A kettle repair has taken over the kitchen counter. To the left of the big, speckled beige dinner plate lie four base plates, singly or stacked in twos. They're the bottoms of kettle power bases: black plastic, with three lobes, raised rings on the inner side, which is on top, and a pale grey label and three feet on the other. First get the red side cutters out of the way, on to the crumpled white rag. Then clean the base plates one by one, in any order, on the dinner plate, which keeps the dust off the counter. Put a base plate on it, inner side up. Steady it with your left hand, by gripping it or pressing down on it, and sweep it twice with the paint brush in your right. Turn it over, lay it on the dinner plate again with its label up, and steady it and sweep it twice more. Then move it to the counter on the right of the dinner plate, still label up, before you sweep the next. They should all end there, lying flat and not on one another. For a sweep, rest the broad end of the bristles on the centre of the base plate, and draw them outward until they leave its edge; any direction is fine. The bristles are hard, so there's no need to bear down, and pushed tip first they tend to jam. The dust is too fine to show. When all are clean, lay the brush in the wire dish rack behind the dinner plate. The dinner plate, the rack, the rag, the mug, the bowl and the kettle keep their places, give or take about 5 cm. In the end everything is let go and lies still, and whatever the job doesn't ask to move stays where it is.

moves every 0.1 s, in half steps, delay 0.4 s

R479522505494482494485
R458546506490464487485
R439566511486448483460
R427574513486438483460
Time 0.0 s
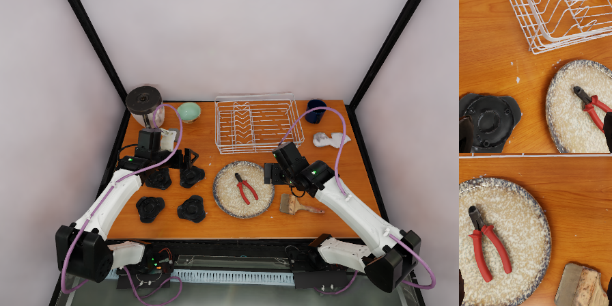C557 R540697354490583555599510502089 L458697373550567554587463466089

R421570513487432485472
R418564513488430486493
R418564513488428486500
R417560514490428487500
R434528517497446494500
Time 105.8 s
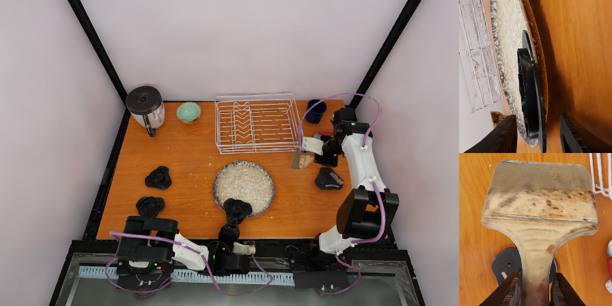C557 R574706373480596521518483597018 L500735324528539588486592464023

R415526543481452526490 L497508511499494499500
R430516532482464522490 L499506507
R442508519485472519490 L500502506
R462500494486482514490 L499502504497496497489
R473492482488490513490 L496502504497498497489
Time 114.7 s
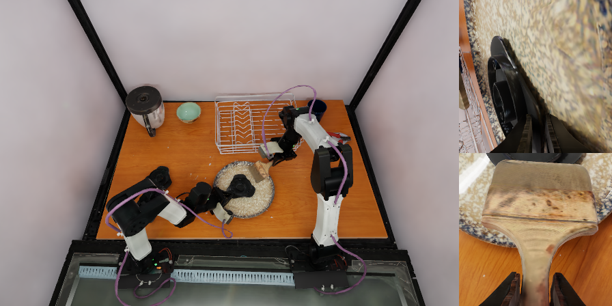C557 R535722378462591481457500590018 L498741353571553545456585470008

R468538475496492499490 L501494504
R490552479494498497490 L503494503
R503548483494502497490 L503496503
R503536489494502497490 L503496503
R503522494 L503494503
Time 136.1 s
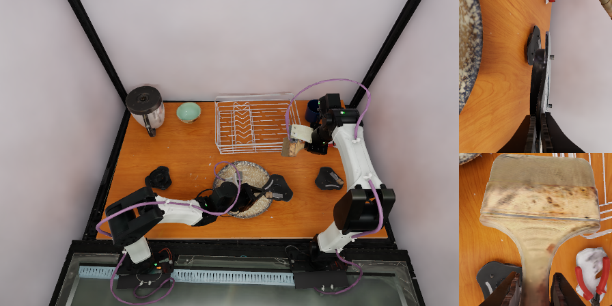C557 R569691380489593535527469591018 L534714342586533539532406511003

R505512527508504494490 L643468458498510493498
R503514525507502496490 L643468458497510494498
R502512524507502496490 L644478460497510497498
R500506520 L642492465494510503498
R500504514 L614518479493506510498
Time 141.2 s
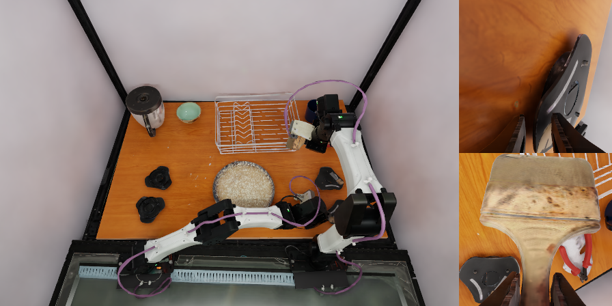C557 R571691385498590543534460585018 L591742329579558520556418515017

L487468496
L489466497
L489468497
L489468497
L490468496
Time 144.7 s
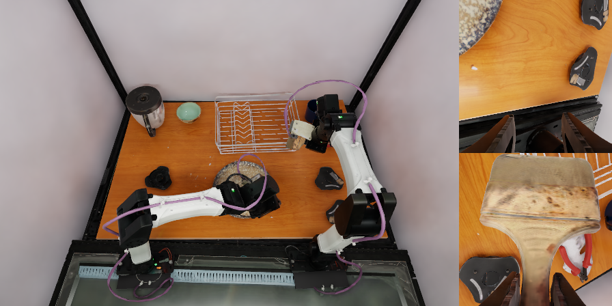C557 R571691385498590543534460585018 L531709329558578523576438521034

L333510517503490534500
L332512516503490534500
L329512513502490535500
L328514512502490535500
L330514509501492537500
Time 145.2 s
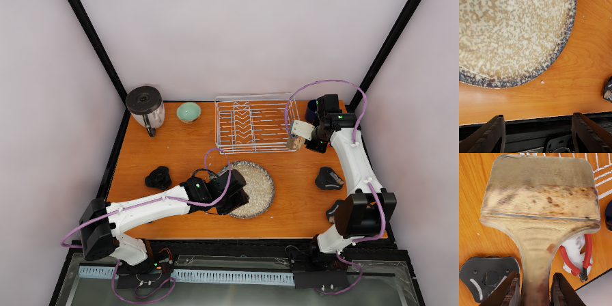C557 R571691385498590543534460585018 L502708332546585527581448526045

L330516506499494538500
L330518503498494537500
L330518500496496538500
L332524496495498537500
L337526493492500537500
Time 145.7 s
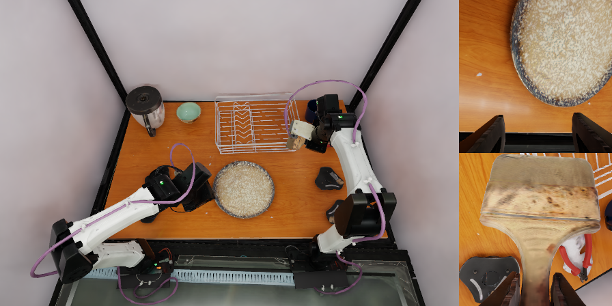C557 R571691385498590543534460585018 L472707336532589532586459531045

L346544490491502536500
L354554490491504533500
L365572490491508530500
L374580495492508526500
L394574503496512521500
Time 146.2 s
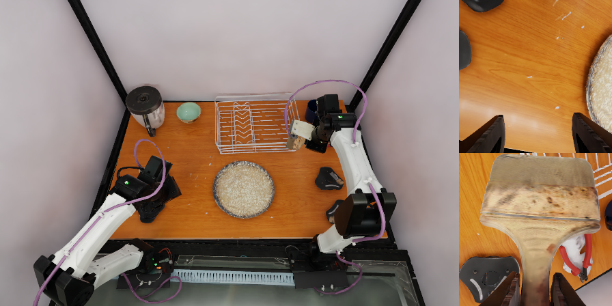C557 R571691385498590543534460585018 L439708339512593536588474540045

L410566513502512518500
L435546518504514513500
L452536521504512510500
L473520519504510507500
L488512516503508503500
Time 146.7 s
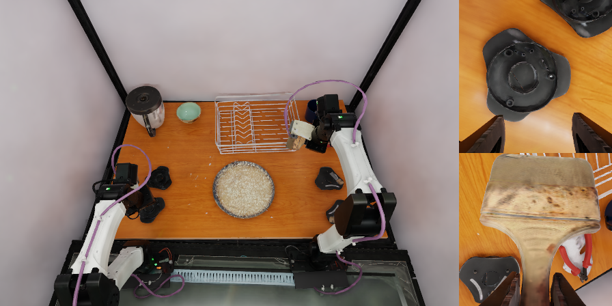C557 R571691385498590543534460585018 L414723336496596529589490545045

L496508510
L497508506
L497508503
L499508501
L499508501
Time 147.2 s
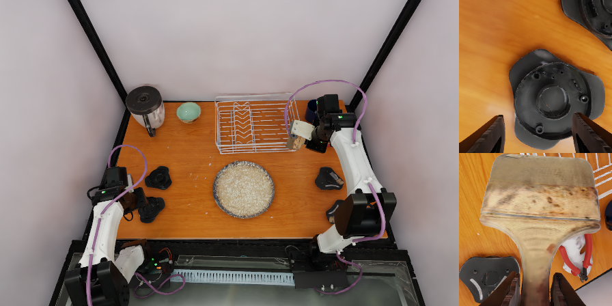C557 R571691385498590543534460585018 L408726338494595532592493539045

L500506500
hold
hold
hold
hold
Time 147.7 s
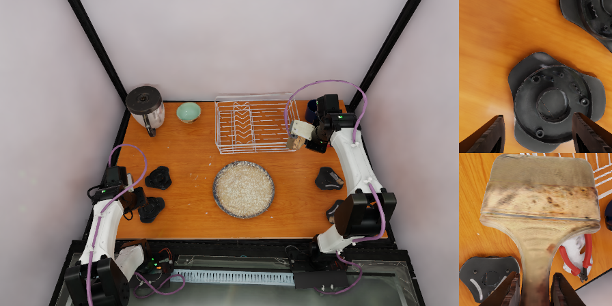C557 R571691385498590543534460585018 L408727339494595531592493539045

L497518494489496497500
L494536489477492495500
L493552485467490491500
L491550483467488491500
L493532490479490493500
L497522497484494496500
L497516503486496497500
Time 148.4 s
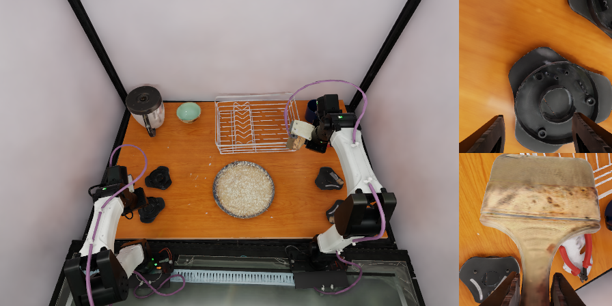C557 R571691385498590543534460585018 L408732337497598521591494541045

L499516504484498496500
L499508507490498499500
L497500511494498500500
L496496516494498500500
L496500516493498499500
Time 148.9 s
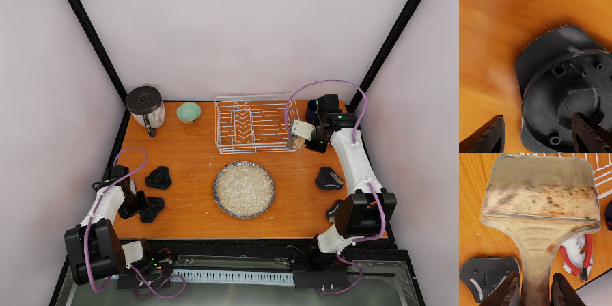C557 R571691385498590543534460585018 L408741333501600505589497545045

L496502516490500499500
L496502513492500500500
L496502507494500500500
L497500506
L497500506
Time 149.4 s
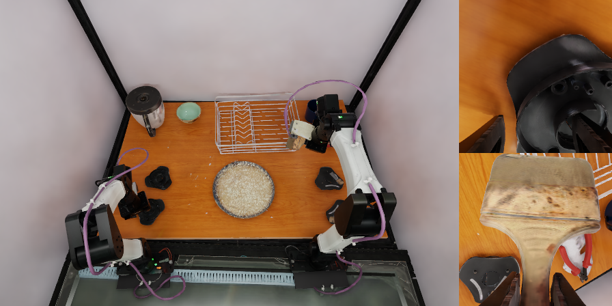C557 R571691385498590543534460585018 L408743334503600499589498546045

L497500506
L496500504
L496500504
L497500506
L497500506
L497500506
L497500506
L497500506
L497500506
L496500504
L497480506511500505500
L496460507524500509500
L500440511538500512500
L503426511546500513500
L512424511544498512500
L519428510540498508500
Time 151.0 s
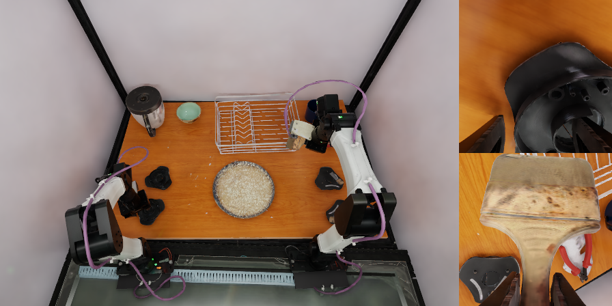C557 R571691385498590543534460585018 L407742335502600501589498545045

L518454504524498504500
L513478496507498501500
L507498490
L504504487493498499500
L505502489
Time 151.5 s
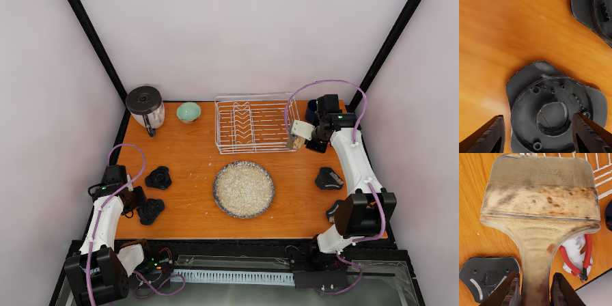C557 R571691385498590543534460585018 L408727340494594533589490544045

L504500490
L504500490
L501498493
L500498497
hold
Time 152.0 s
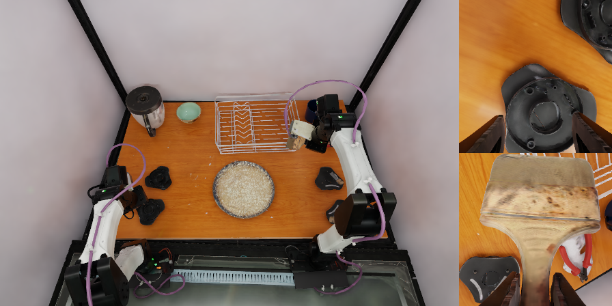C557 R571691385498590543534460585018 L409727340495594533589489544045

L497496503
L497496503
L497496503
L497496503
L497498503
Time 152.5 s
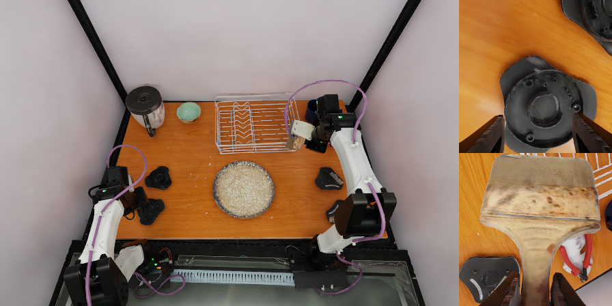C557 R571691385498590543534460585018 L409727339496595531589490545045

L497498503
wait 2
L494518492490500499500
L491538483477500498500
L488554475467500494500
L487560471465498494500
L490548473472500495500
L494540480474502495500
L498538484476502493500
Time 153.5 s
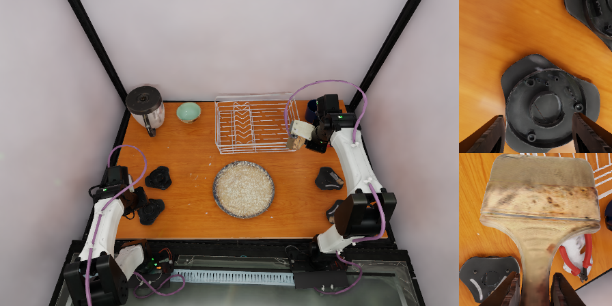C557 R571691385498590543534460585018 L409731337497597524589492546045

L497536489477500495500
L497522494484500496500
L496514501489500497500
L494512506491500497500
L496514507489500497500
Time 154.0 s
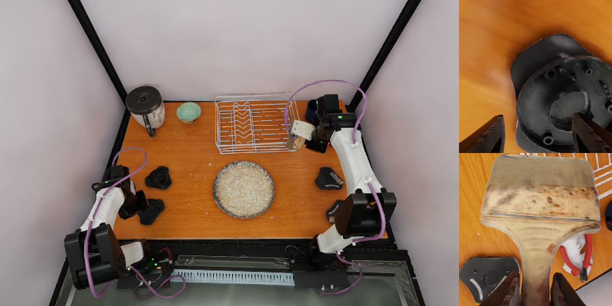C557 R571691385498590543534460585018 L408739333500600506588497547045

L496514507489500497500
L495512509491500497500
L496506510
L496504507
L497504503
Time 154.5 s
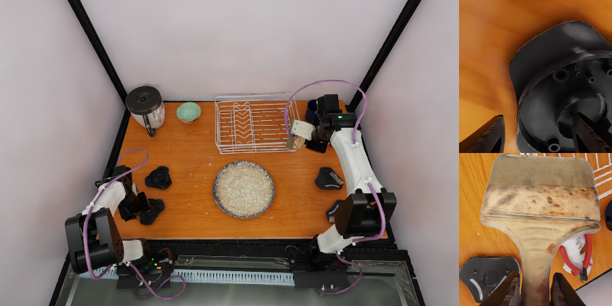C557 R571691385498590543534460585018 L408742332503600497588499548045

L497504503
L496504504
L497504503
L497504503
L499504501
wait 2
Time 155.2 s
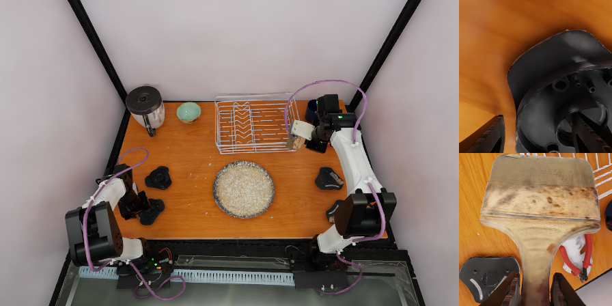C557 R571691385498590543534460585018 L408743333503600495588500547045

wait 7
L499502501
L500500500
L500500500500500500460
L499500501500500500460
L497502497499500501471
L497500497499500501471
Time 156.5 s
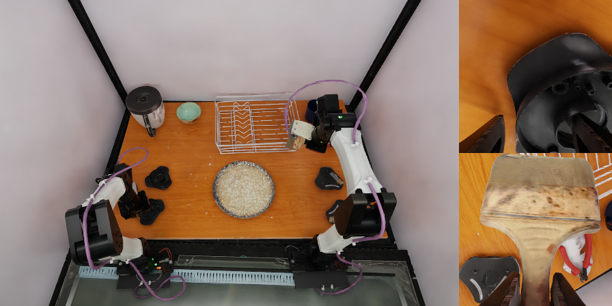C557 R571691385498590543534460585018 L408743333503600495588499547045

L499500496499500501471
L499458496
L500414497
L523386502499516499490
L551376496499534496490
L597410483490562493490
L632444472483584489490
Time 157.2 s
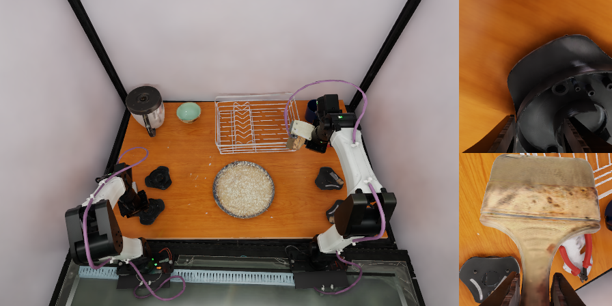C557 R571691385498590543534460585018 L407740334503600495588500547030

L645470473480596489490
L642480479483598489490
L641486486484596488490
L643488490486596486490
L643488493486598486490
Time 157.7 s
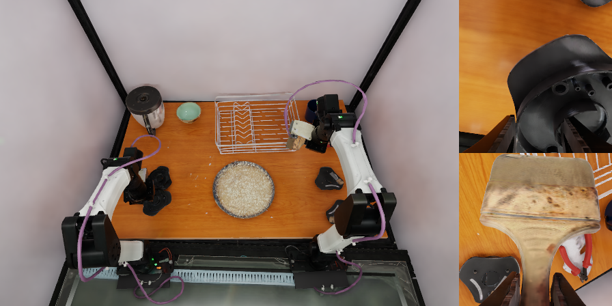C557 R571691385498590543534460585018 L423724338501600495599499510030

L643488493486600486490
L641488492484600485490
L638488489483602486490
L637488487483602486490
L635488483481604488490
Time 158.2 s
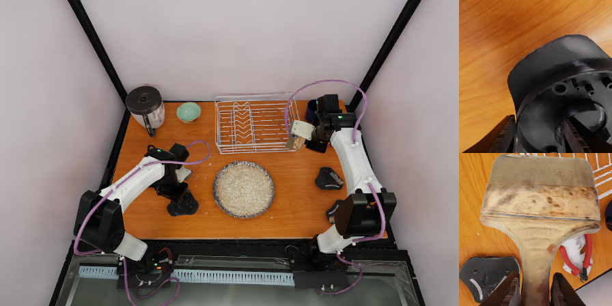C557 R571691385498590543534460585018 L450724340499599488585495448030

L633492480481606488490
L631496479481608490490
L627510478480608492490
L623522476479608493490
L586548474482584496490
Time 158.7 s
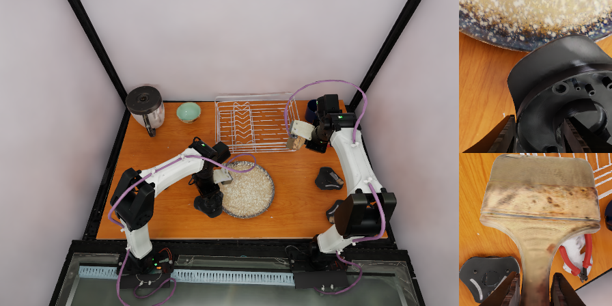C557 R571691385498590543534460585018 L479725344495599485537488408029

L550566471483562497490
L512560470486536500490
L507550479491520497490
L501532479491510497490
L500518477493506499490
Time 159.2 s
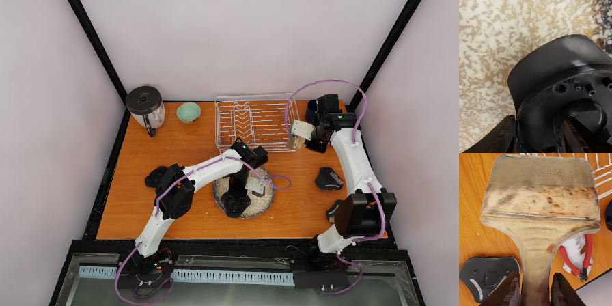C557 R571691385498590543534460585018 L502735344489598483480481404029

L501506479492504500490
L500504477492504500490
L500504477492504500514
L500504477492502500511
L498504479492502500511
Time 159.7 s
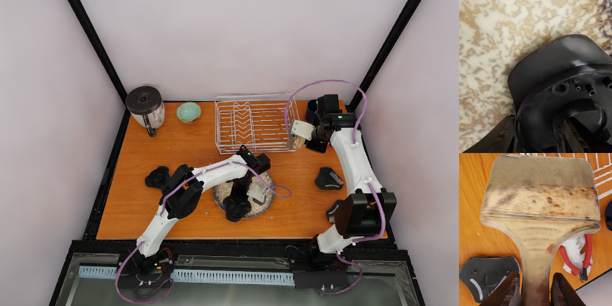C557 R571691385498590543534460585018 L503741344488598483473481406029

L497502483493500502500
L498500487
L497500489
L498468490501500493500
L497438492507500487500
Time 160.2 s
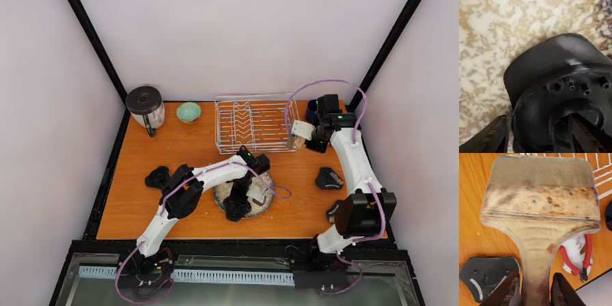C557 R571691385498590543534460585018 L503741344488598482472480406040

L500408494517500480500
L506382500524500473500
L508388494540502470500
L507410484550504471500
L500440477560504475492
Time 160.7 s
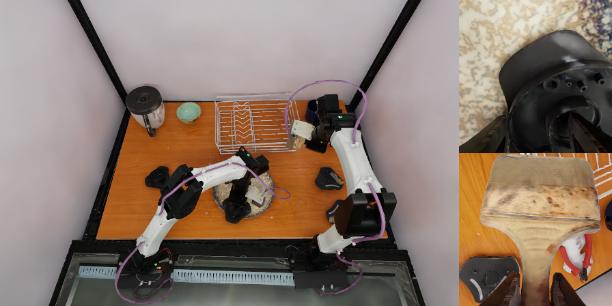C557 R571691385498590543534460585018 L501740341489597480472478407040

L505452486566500475492
L510454498572496472492
L513450507574494469500
L516450510574494466494
L517450511574494463500
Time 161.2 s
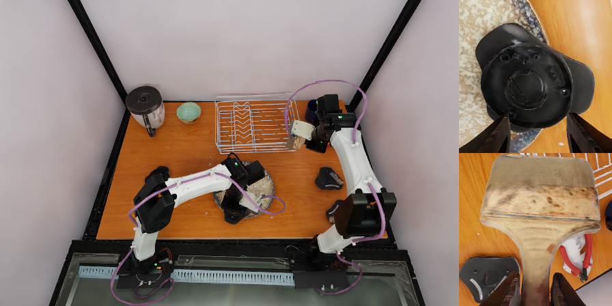C557 R571691385498590543534460585018 L498728331499600499464499407033

L517454511573492462500
L517458511573492459500
L520462508571492455500
L520464508570494451500
L523460508570494448500
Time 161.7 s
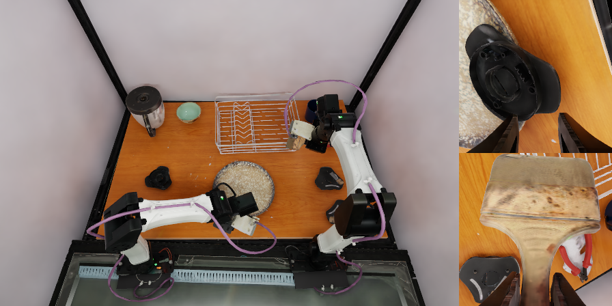C557 R571691385498590543534460585018 L495727324510595531458532415026

L527456507570494445500
L530452504567494442500
L528450499567492439500
L525450500564492439500
L525450497562490438500
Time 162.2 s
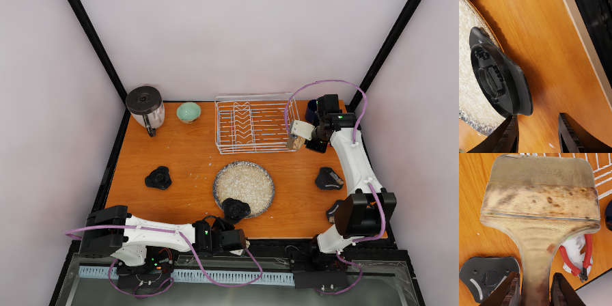C557 R571691385498590543534460585018 L492732318525578557456562435026

L527466512547480448500
L526478525532474458500
L526468531519472460500
L522456526513476463500
L520448522512480464500
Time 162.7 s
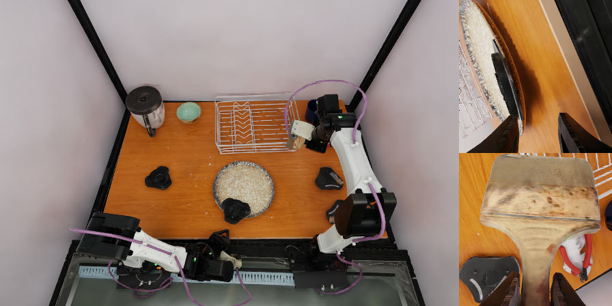C557 R571691385498590543534460585018 L492736312542552574463584461026

L519450521511482469500
L517452519511484472500
L516454518511484474500
L514458517511486477500
L513464512508490483500
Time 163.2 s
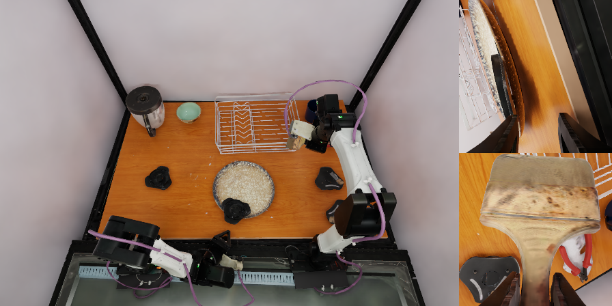C557 R571691385498590543534460585018 L493737314541547578470588463026

L511472508507494487500
L506482506504496493500
L501490501
L500496500
hold
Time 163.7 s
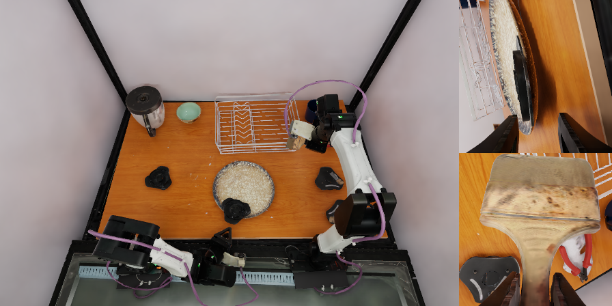C557 R571691385498590543534460585018 L495732316540540582481592465026

hold
hold
R488510489490486504490 L500506508499496501500
R477520475483472509490 L502514518497492503500
R465530464473460513490 L503520528497488503500
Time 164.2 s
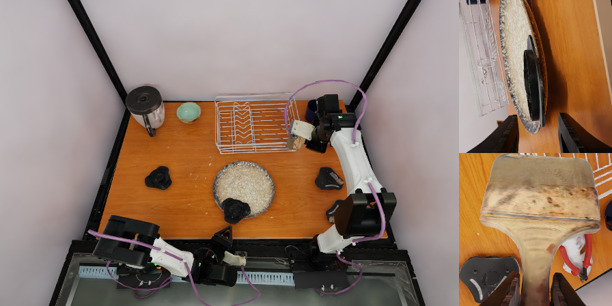C557 R571691385498590543534460585018 L496731316540538584483593466026

R457536458469454515490 L502530530497486506500
R454544464466452518490 L503536531497486509500
R451546473468450519490 L506534531497484506500
R449552487469450520490 L505528527497488506500
R448558494471450522490 L502528521497490506500
R445564500471450522490 L496528513497494509487
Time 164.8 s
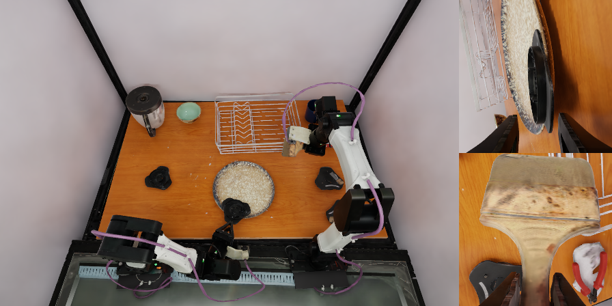C557 R566698380487595529518473595018 L496732321534538586487593465026

R443564504471452522490 L496526507497496509487
R448556505475456520490 L496526510497496509490
R448548502478460520490 L495526511497496509500
R453530494481466517490 L495528509499496510500
R462516488483474517490 L495528509499498510500
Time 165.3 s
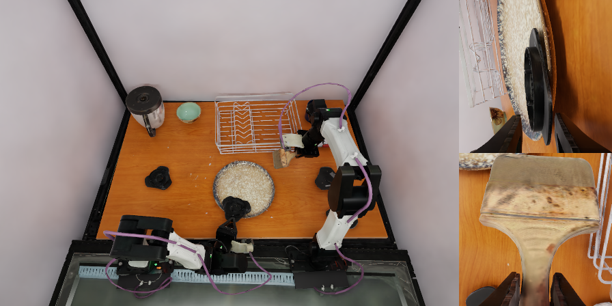C557 R560712382474596507494491599018 L498733325528538588491592463014

R470502482488482513490 L496524504497498509500
R476492479489488512490 L494522503497500509500
R480488478489492509490 L496520501499500507488
R480488478489494509490 L494522500499500510488
R481490479489496509490 L494522500497502509500
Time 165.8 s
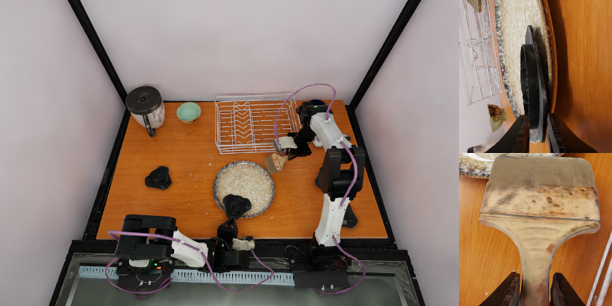C557 R555721386469595494477498597018 L498734327526538589491592463012

R480492478489496509490 L494522500497502509500
R483494481490496507490 L494520500499502507500
R488496486493498504490 L496514499499502507500
R496498490 L499480501501508504500
R500498497 L502444507501516501500
